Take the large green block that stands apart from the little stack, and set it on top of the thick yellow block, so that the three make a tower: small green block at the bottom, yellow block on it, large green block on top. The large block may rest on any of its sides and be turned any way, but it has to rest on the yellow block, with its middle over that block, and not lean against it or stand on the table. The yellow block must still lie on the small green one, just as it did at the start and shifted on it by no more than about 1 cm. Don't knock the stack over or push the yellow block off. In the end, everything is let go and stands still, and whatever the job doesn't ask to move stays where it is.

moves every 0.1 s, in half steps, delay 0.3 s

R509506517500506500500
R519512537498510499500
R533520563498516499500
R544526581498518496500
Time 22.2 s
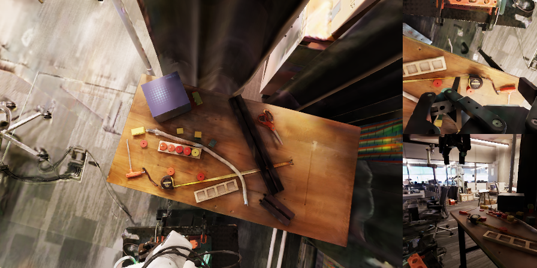C580 R467678195490599503401490488082e482615073

R548526585496518495500
R552526590496518495500
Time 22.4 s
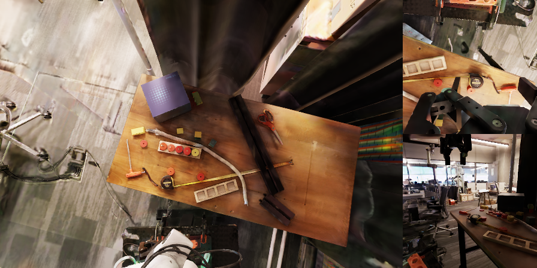C580 R467679197490599504401490490082e481614074

R552524593496520495500
R556524595496520495500
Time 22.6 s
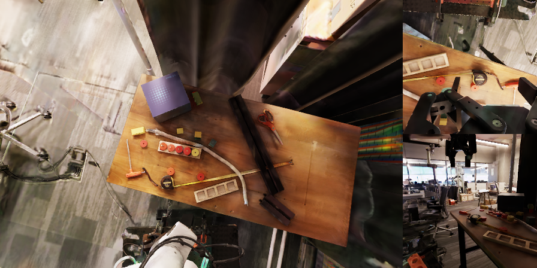C580 R470681202490599504401490493082e480611078

R557524597496520495500
R556526598495520494500
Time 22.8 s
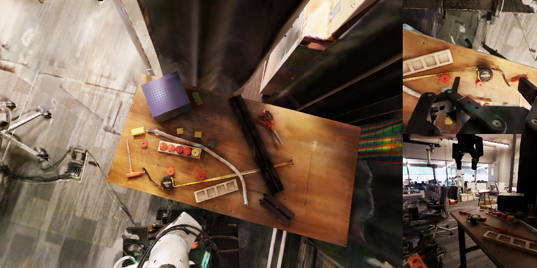C580 R473683208490599504401490497082e479607085

R556526598495522494500
R556528598495522494500
